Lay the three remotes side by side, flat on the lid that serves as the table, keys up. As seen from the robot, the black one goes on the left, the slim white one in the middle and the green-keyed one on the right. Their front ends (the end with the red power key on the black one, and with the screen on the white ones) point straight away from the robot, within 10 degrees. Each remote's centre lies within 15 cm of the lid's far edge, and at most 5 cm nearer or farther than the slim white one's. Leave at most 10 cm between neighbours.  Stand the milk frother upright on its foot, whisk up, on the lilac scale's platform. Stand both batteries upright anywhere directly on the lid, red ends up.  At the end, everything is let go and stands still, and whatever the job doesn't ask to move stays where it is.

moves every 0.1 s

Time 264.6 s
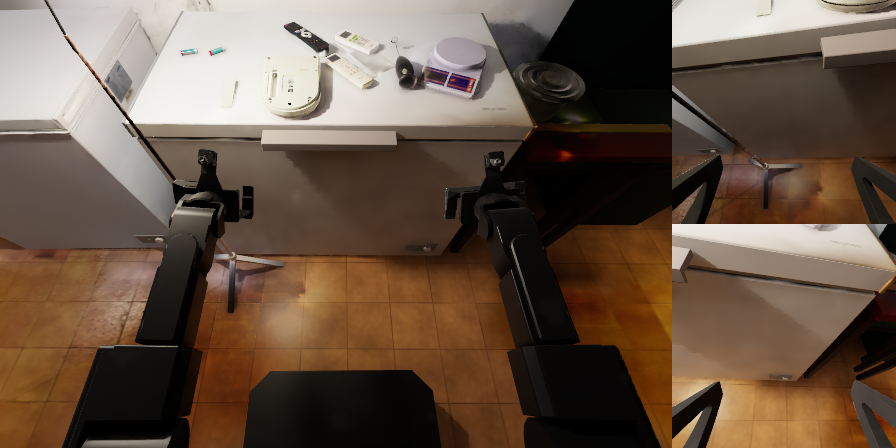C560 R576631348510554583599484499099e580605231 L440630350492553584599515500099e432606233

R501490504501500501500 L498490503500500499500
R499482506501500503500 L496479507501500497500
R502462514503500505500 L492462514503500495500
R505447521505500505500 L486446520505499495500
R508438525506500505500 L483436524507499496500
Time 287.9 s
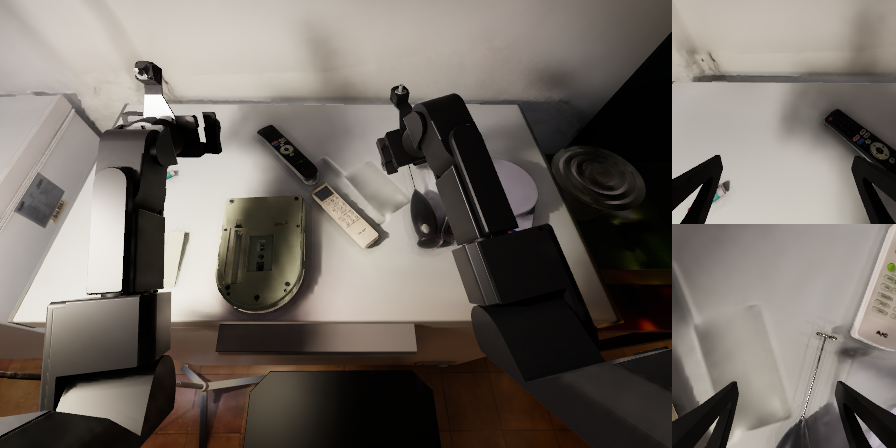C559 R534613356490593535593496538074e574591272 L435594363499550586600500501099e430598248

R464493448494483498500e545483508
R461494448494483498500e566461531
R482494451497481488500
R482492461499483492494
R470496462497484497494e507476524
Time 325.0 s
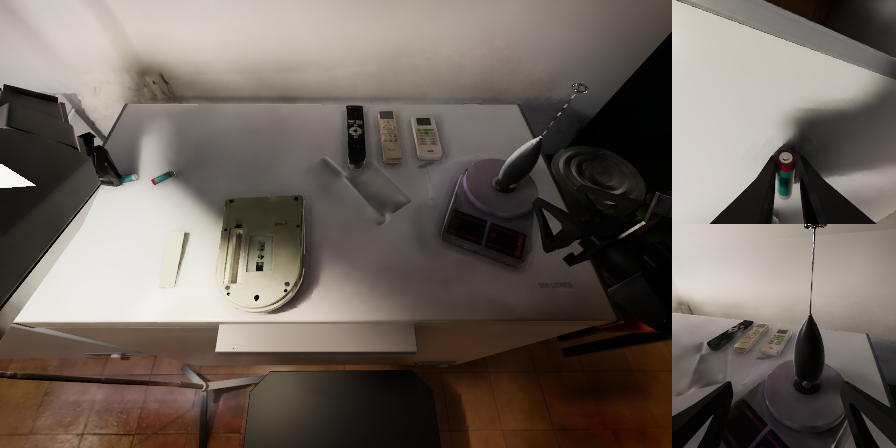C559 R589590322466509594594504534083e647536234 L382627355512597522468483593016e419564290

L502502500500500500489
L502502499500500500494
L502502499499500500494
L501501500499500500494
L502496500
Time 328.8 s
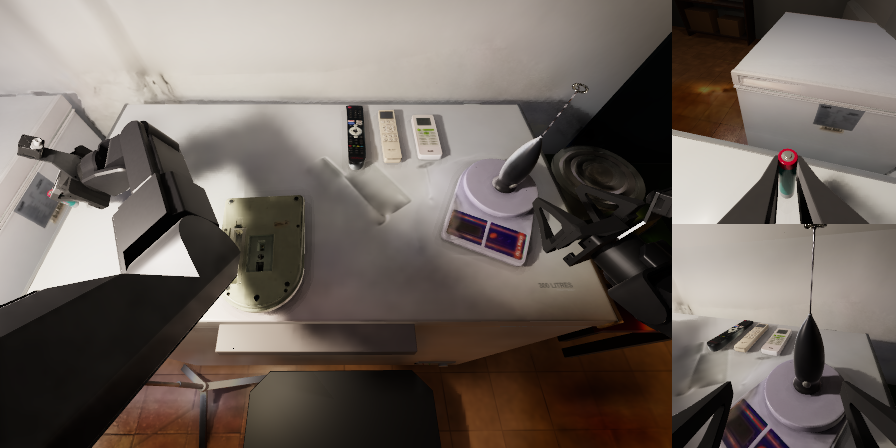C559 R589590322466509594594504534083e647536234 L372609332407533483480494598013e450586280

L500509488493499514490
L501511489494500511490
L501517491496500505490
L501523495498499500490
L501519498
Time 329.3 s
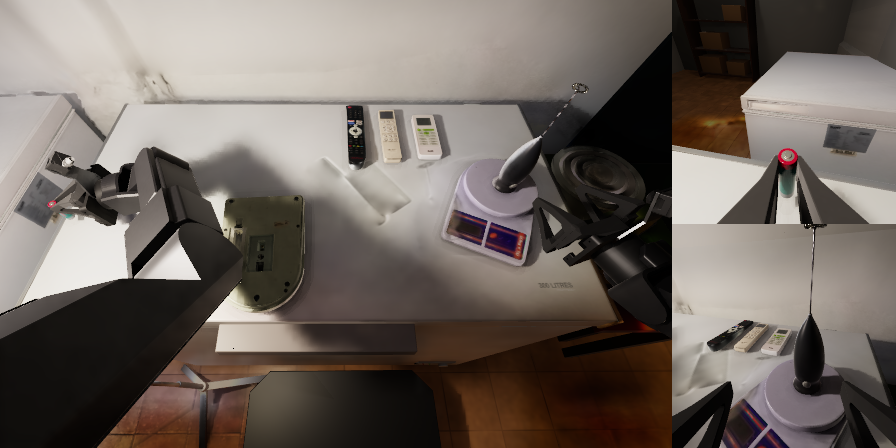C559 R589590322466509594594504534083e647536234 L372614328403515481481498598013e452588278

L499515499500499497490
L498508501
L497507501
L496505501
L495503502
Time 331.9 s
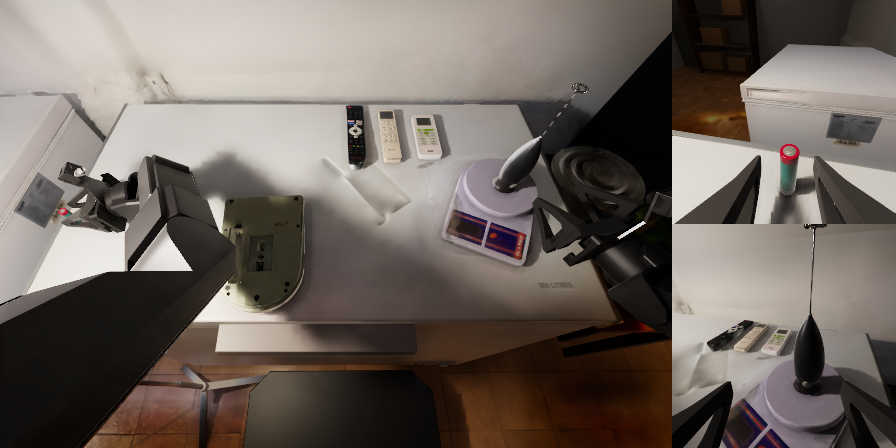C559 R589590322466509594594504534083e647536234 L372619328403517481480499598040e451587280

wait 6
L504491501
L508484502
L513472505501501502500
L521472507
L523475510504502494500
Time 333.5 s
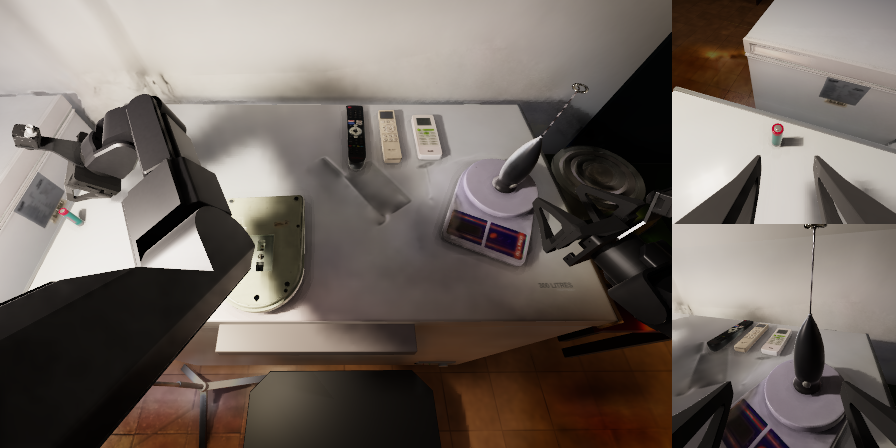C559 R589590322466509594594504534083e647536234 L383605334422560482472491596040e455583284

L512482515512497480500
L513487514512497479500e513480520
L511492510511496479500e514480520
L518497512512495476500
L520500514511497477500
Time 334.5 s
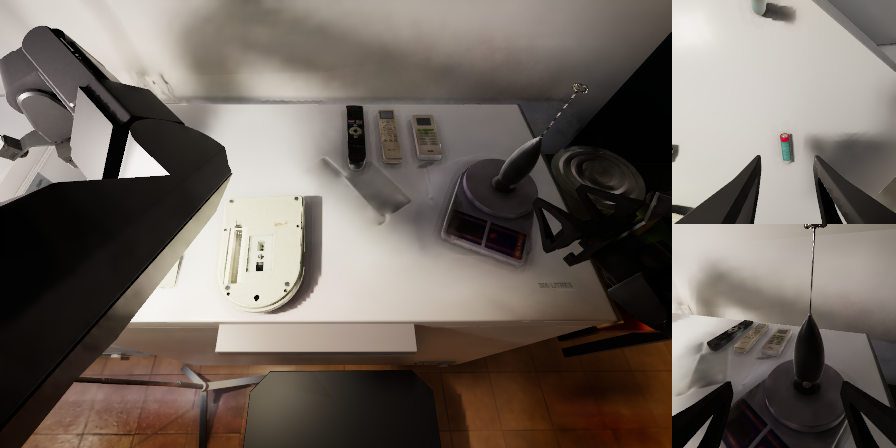C559 R589590322466509594594504534083e647536234 L396605347493599513449485585040e453567299

L511515510509498478494e495485510
L514514511509496478494
L510513509507498483494
L506512504505499487500
L505507504504499492500e498493504
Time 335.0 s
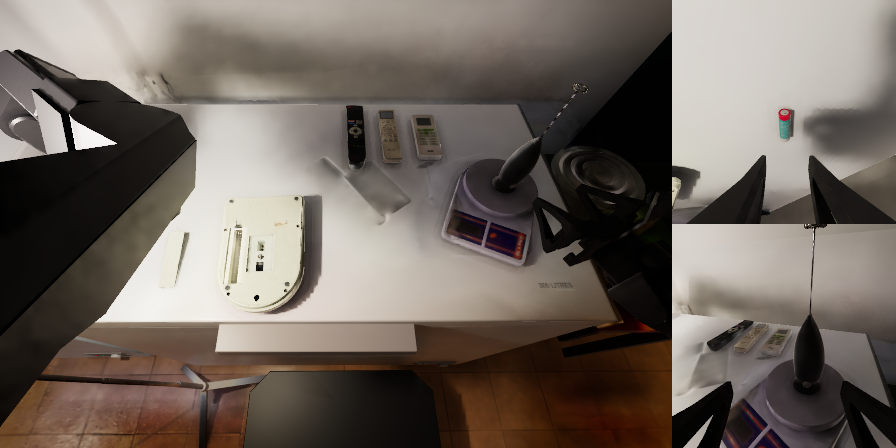C559 R589590322466509594594504534083e647536234 L400611352522594527442490581032e449564301

L504506502502499495500e502491506
L506500503501500496500
hold
L498500498
L498500498
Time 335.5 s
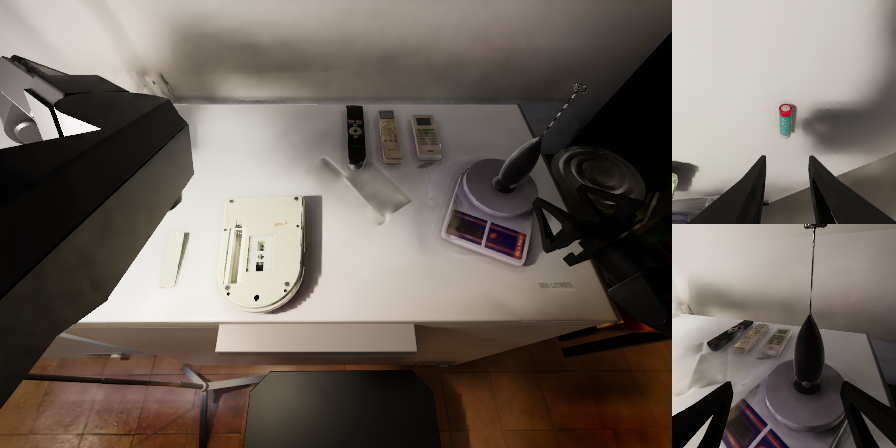C559 R589590322466509594594504534083e647536234 L402612353526592530441491580032e449561302

L498500498
L499500498
hold
hold
L501509502
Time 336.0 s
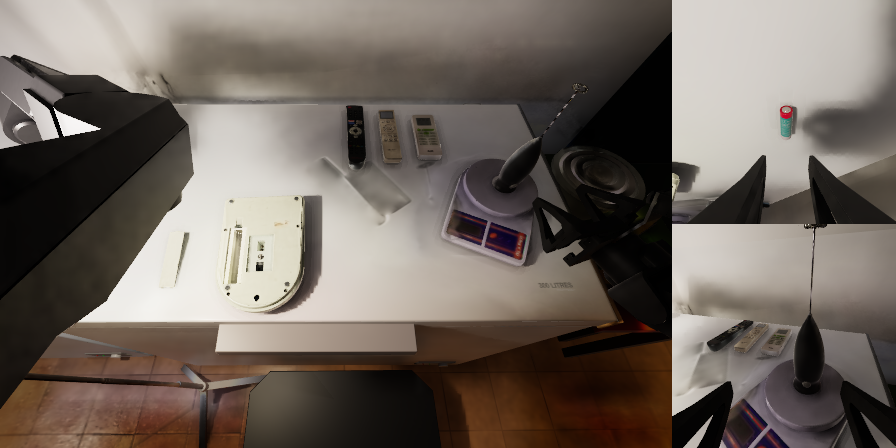C559 R589590322466509594594504534083e647536234 L401613353525592529441491580032e449561302

L503519504500499500500
L508524506501499498505
L508525505500499499505
L507523502
L506520499
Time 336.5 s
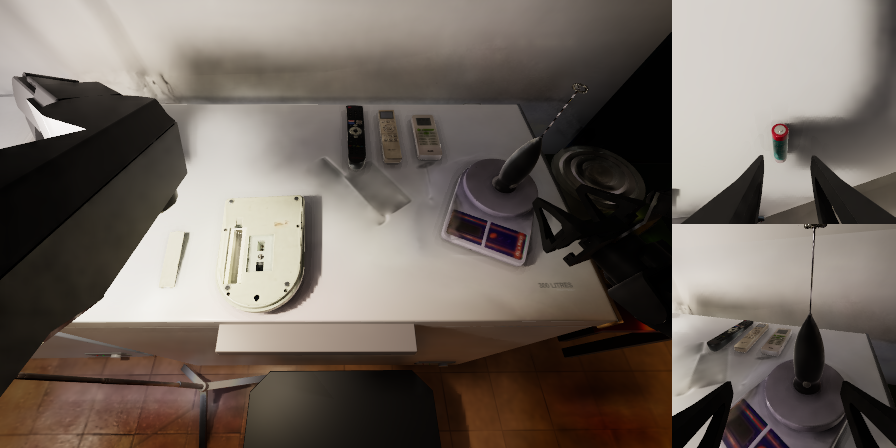C559 R589590322466509594594504534083e647536234 L403621356524592530440490579036e447562302

L504516499
L504515499
L504512499
L504510498
L502509498
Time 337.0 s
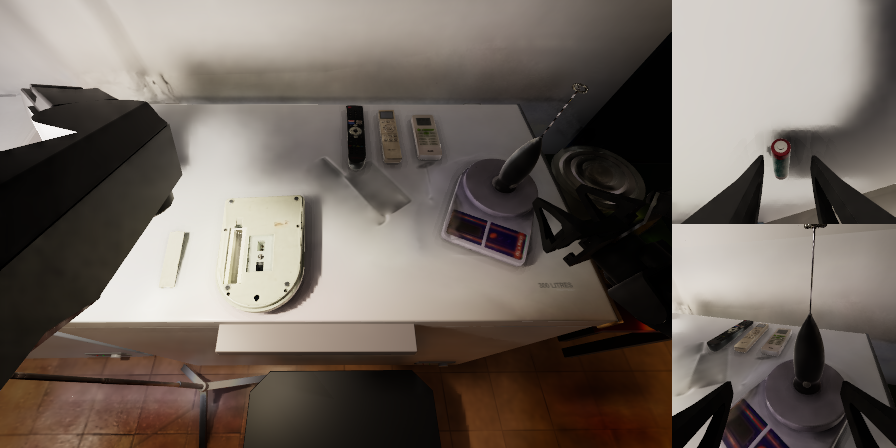C559 R589590322466509594594504534083e647536234 L404625357524592530440490579036e446562301

L502509498
L502507497
L502505497
L502505497
L502505497
L502505497
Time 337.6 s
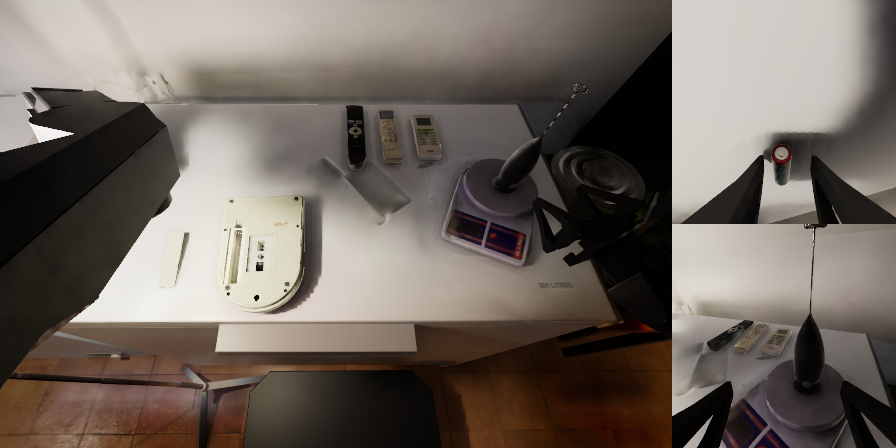C559 R589590322466509594594504534083e647536234 L404627357524592530440490579036e445563301

L502504498
L501502499
hold
hold
L501500500500500499471
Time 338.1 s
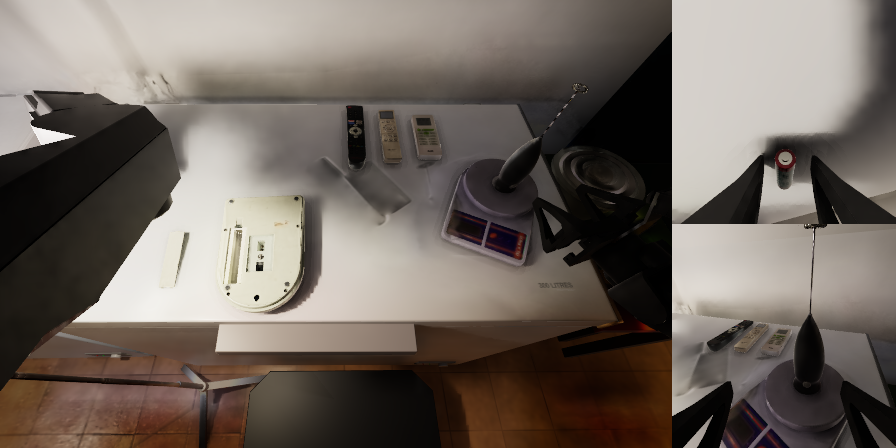C559 R589590322466509594594504534083e647536234 L404627357525592530440491579029e445563300

L501500500500500499471
L499500500500500500484
L499500500500500500495
L499499500500500500495
L499499500500500500495
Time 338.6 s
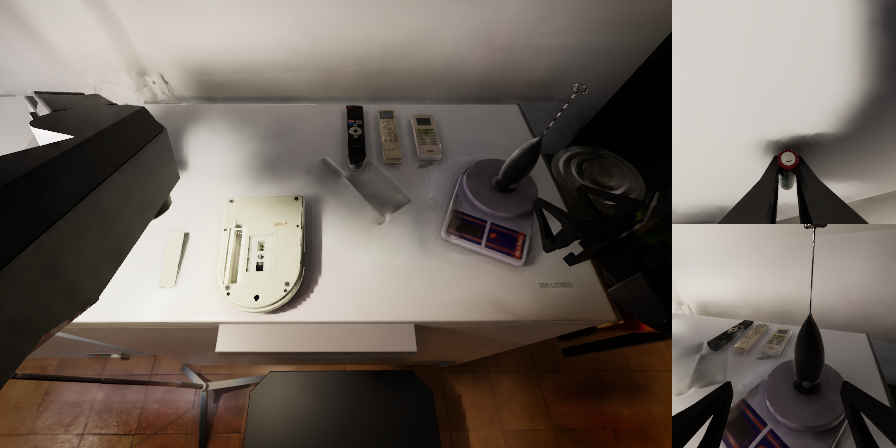C559 R589590322466509594594504534083e647536234 L404627357526592530440491579013e445563300

L499495500
L500491500
L499479500
L498469501
L501469505
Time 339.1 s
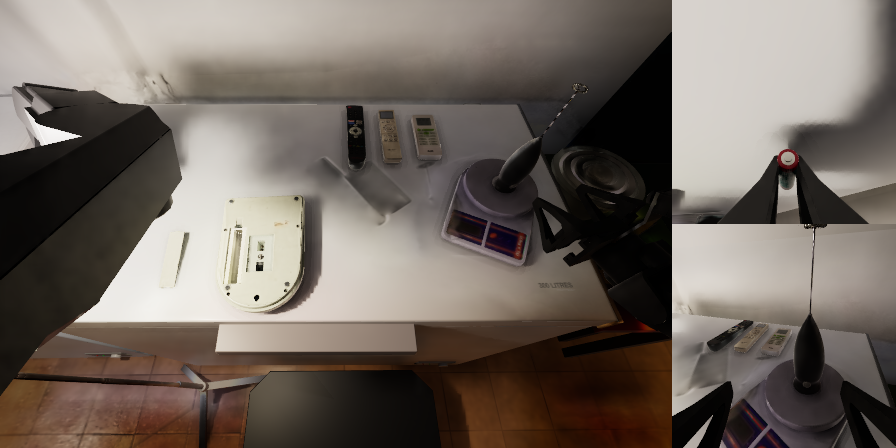C559 R589590322466509594594504534083e647536234 L403622354527592529439493579013e446563301

L505471509
L505481507
L503490505
L504493505
L504494505
L505494505
L505493505
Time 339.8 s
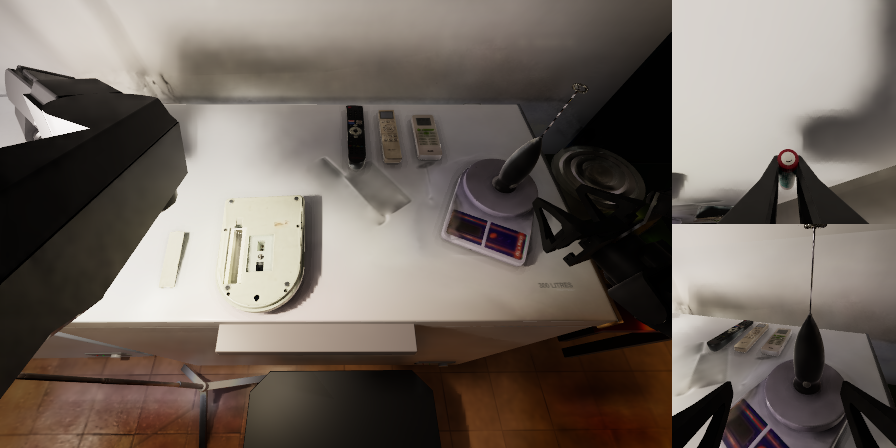C559 R589590322466509594594504534083e647536234 L404617355526592530439492579013e447561302

L504494505
L502496504
L500498501
hold
hold
L494499499498502505490
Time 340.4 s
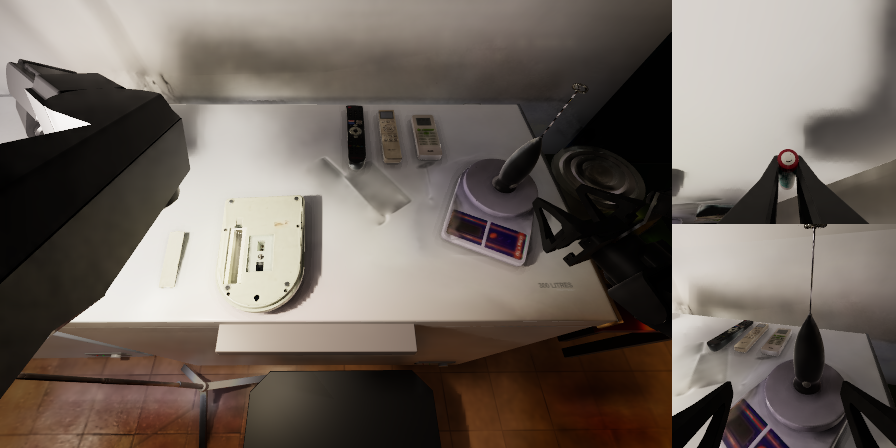C559 R589590322466509594594504534083e647536234 L404616356526592530440491579013e448561303

L489498500497505509490
L482496501496509515490
L476496501495512519490
L476497501494514521490
L476499500492514521490
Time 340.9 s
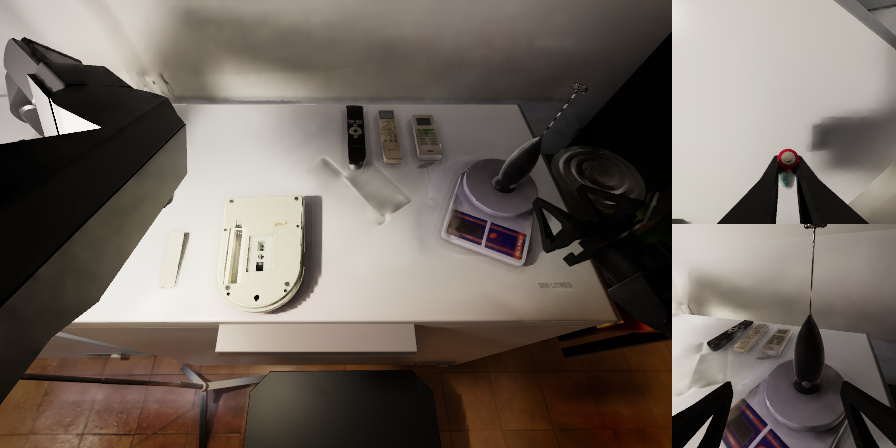C559 R589590322466509594594504534083e647536234 L392612357502598521456481588013e447560303

L478502498492514522490
L480505498492514522490
L482505497492513522490
L482504499493513522490
L483503500494513522490
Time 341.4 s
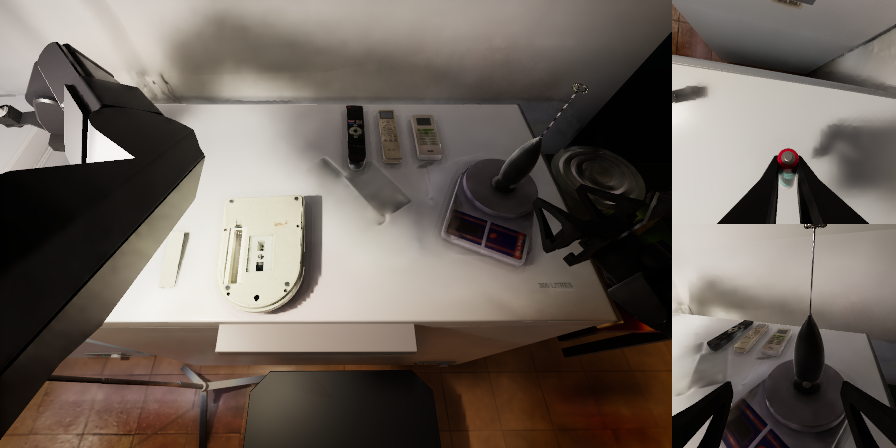C559 R589590322466509594594504534083e647536234 L379610359462591514491481598013e449566299

L484504499494512523490
L488505500495512523490
L492506501495512523490
L496506502496512523490
L499507504497512523490
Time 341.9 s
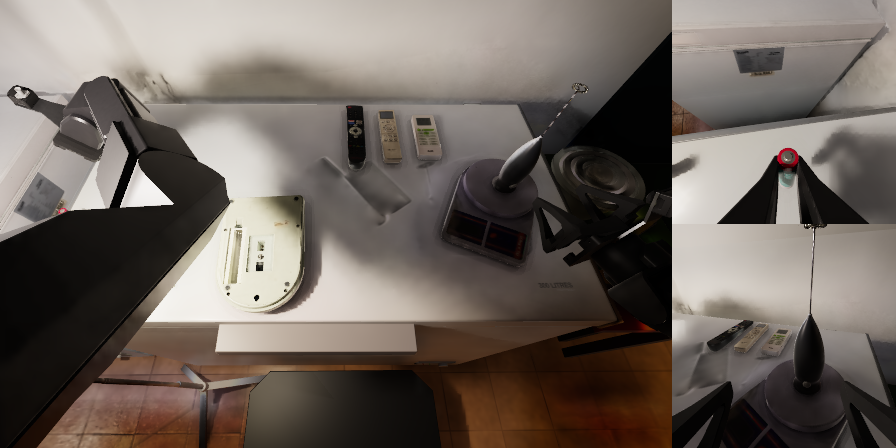C559 R589590322466509594594504534083e647536234 L373609362429567521519489598013e452575292

L505509505498511523490e504523478
L512512507499511521490e503521479
L516514508500511518490
L520517508500510514490
L515522505499506508490
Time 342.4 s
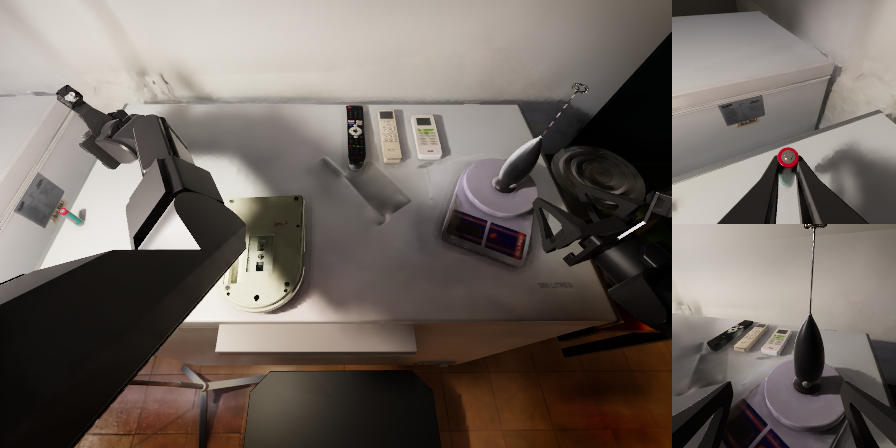C559 R589590322466509594594504534083e647536234 L377609367414536536538499593013e454582285

L509527500498503502490
L503524498
L499519495
L495516494
L492514493
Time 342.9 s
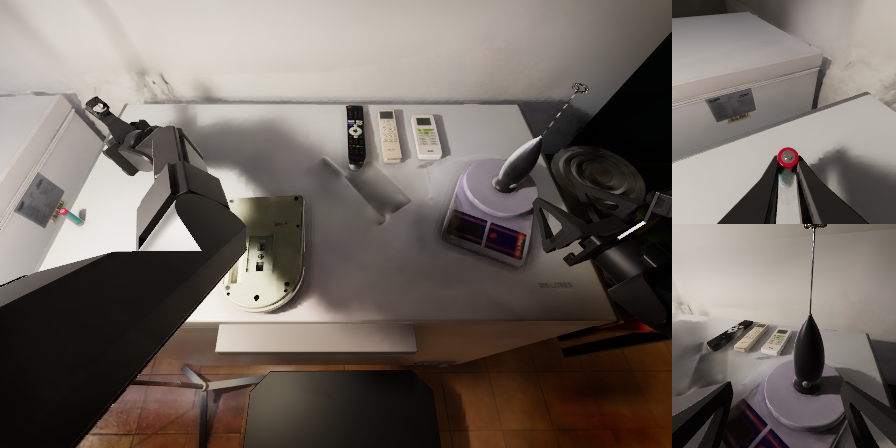C559 R589590322466509594594504534083e647536234 L382615370415535539542500591013e454583285

L491512493
L492511493
L492509493
L492508493
L492506493
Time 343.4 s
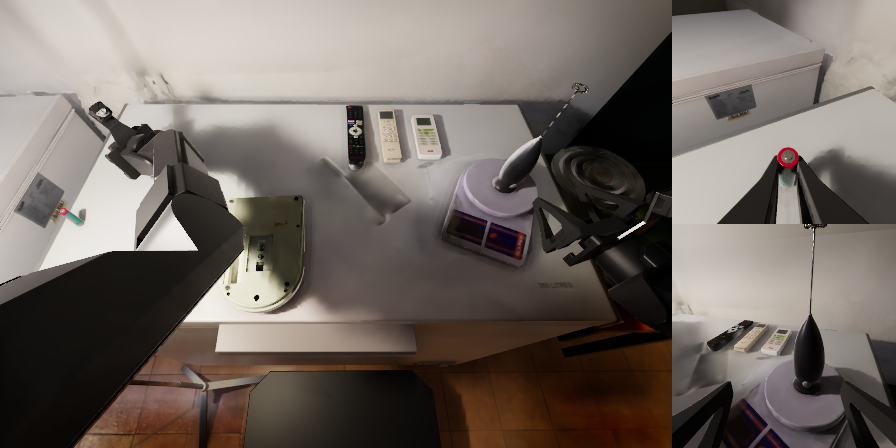C559 R589590322466509594594504534083e647536234 L381617369415536539541501591013e453583285

L491506493
L493503495
L497502497
L500502499
L501502499
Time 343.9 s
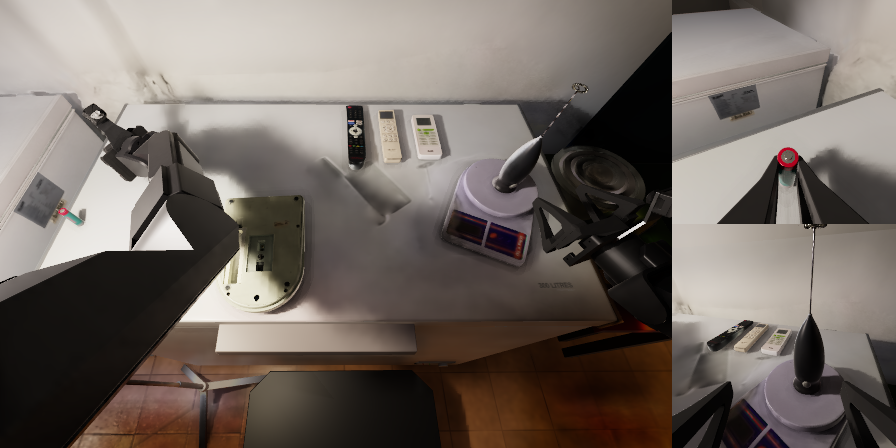C559 R589590322466509594594504534083e647536234 L379618368415536537540500592013e452583285

L501502499
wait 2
L500502499
L500504500
L500504500
L499502500
L498498500500500500529
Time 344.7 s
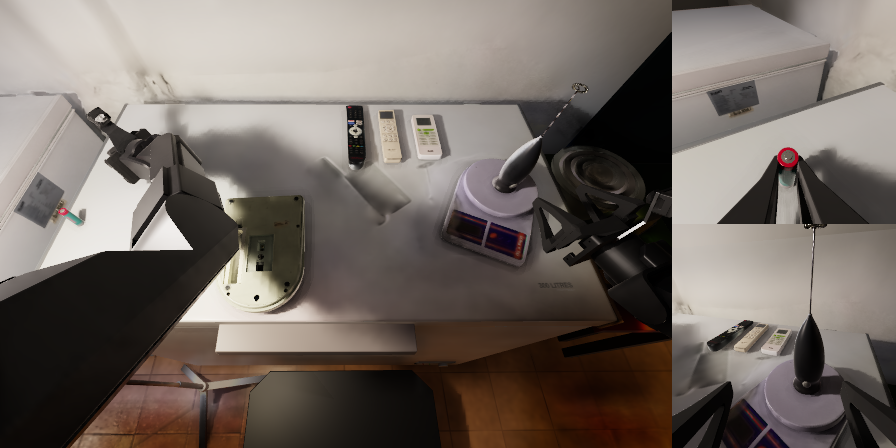C559 R589590322466509594594504534083e647536234 L380620368415537538541501591016e452583285

L497497500500499500529
L498497500500499501522
L499498501
hold
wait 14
L504492499
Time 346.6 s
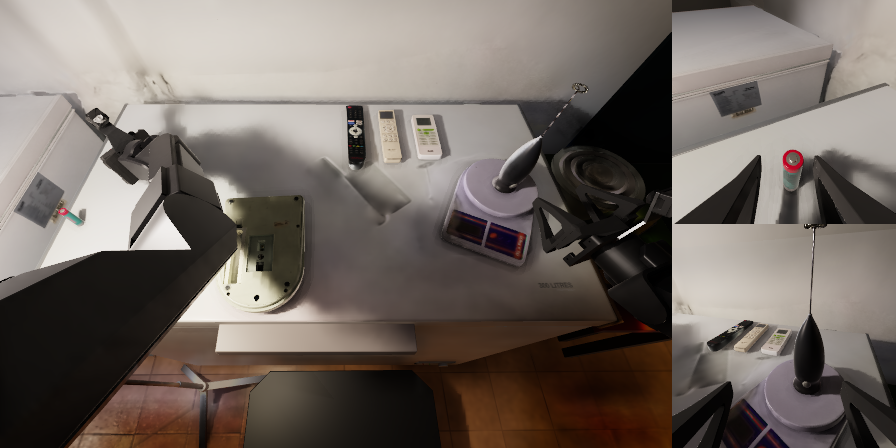C559 R589590322466509594594504534083e647536234 L379620367415538536540501592040e452583285

L508486497
L511473496
L516473494
L514469498496500506500
L510464504492500509500
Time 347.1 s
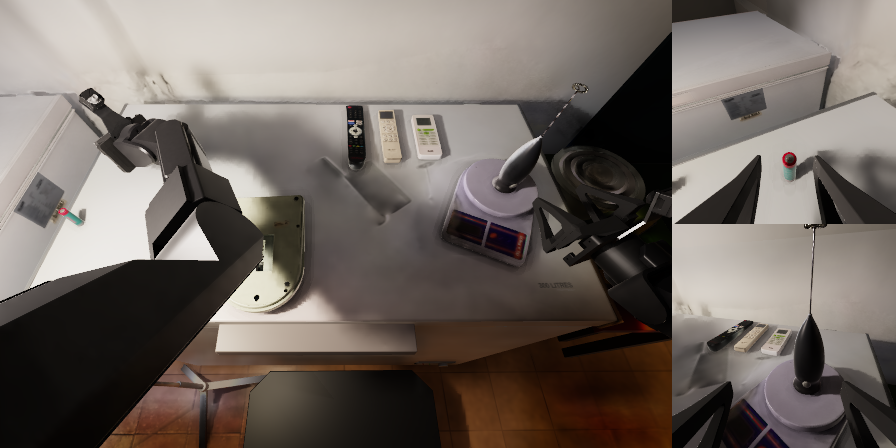C559 R589590322466509594594504534083e647536234 L384609366413537533538507592040e459584284

L506468510493500508500e492494507
L506470514494500507500e489491510
L503482512496502505500
L496492504499501503500
L495499498
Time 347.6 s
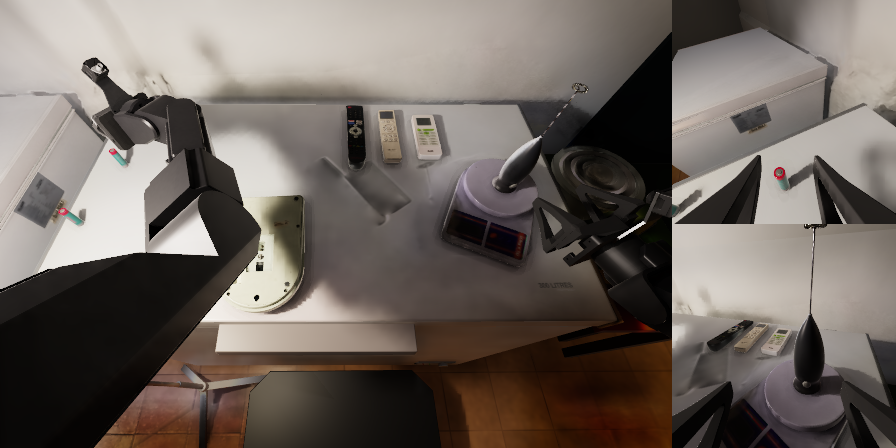C559 R589590322466509594594504534083e647536234 L387599370411534531537515592040e457581287

L496500498
L496500498
L496500498
L497499499
hold
hold
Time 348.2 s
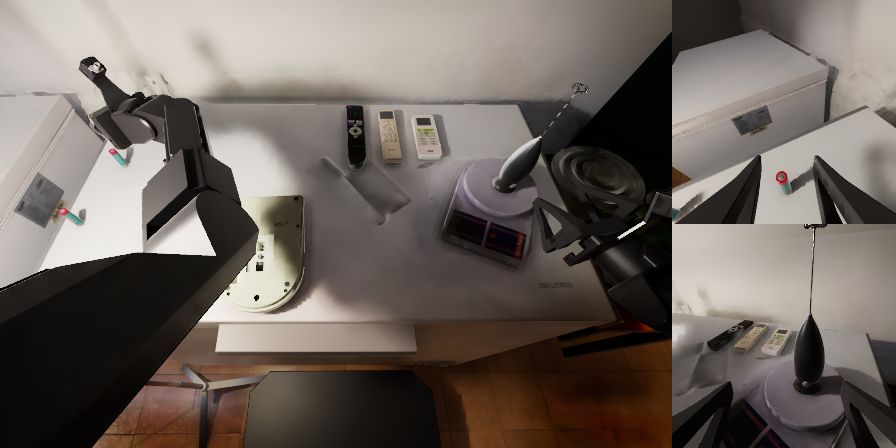C559 R589590322466509594594504534083e647536234 L386599370411533531537515592040e457581287

hold
hold
L500502499
hold
hold
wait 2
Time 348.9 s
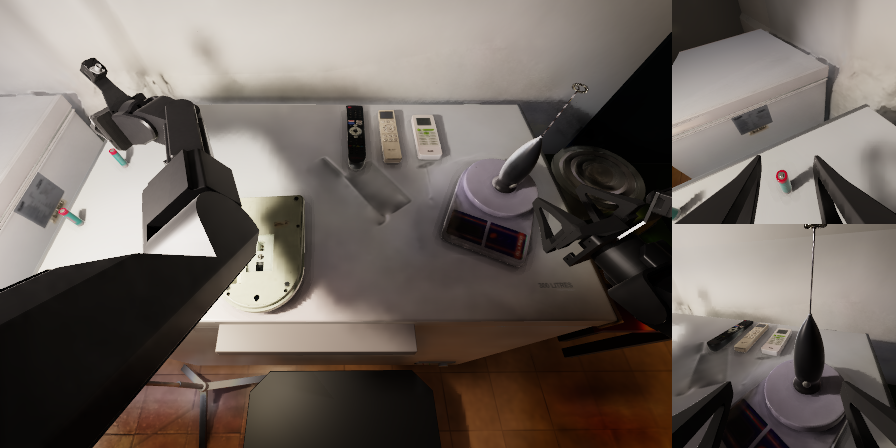C559 R589590322466509594594504534083e647536234 L386599370411533531537516591040e457581287

hold
hold
hold
hold
hold
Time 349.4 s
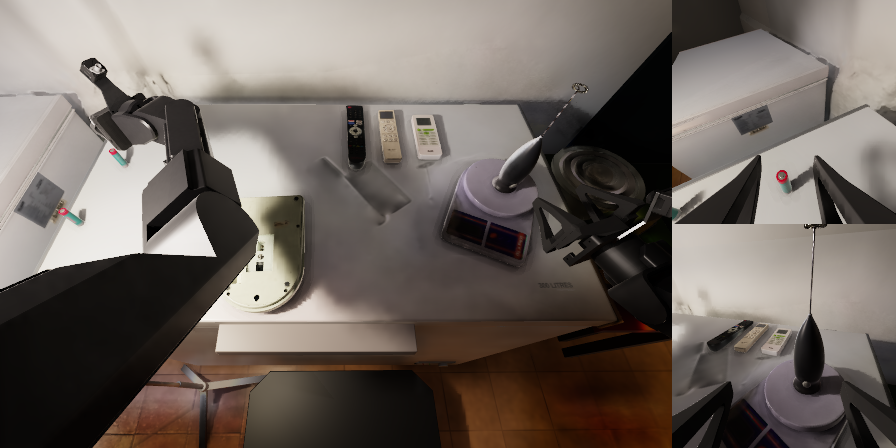C559 R589590322466509594594504534083e647536234 L386599370411533531537516591040e456581287

hold
hold
hold
hold
hold
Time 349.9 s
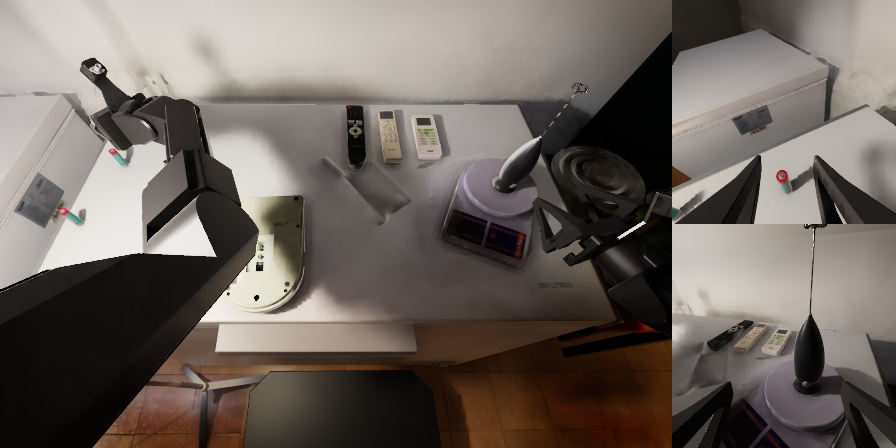C559 R589590322466509594594504534083e647536234 L386599370411533531537516591040e456581287

done
